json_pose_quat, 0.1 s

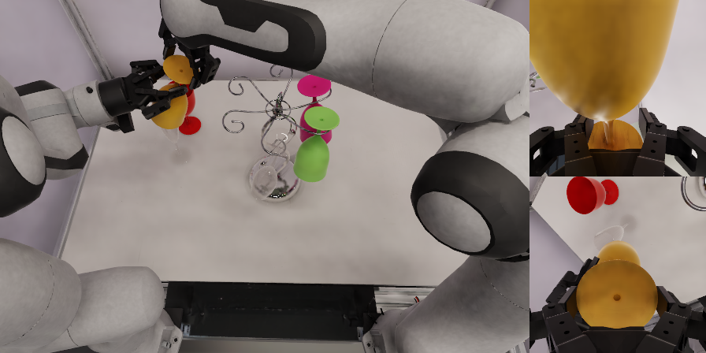R 462 199 408, 3 41 -91, -65 -69 -33, 72. L 471 218 371, 32 -94 8, 92 33 19, 47. Camera -98 9 947, 50 2 -87, 3 -100 -1
{"right": {"position": [0.462, 0.199, 0.408], "rotation": [0.203, -0.916, 0.341, 0.060], "gripper": 0.072}, "left": {"position": [0.471, 0.218, 0.371], "rotation": [0.637, 0.446, 0.511, -0.366], "gripper": 0.047}}

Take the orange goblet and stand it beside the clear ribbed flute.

{"right": {"position": [0.465, 0.201, 0.408], "rotation": [0.203, -0.916, 0.341, 0.061], "gripper": 0.033}, "left": {"position": [0.466, 0.217, 0.376], "rotation": [0.632, 0.445, 0.523, -0.360]}}
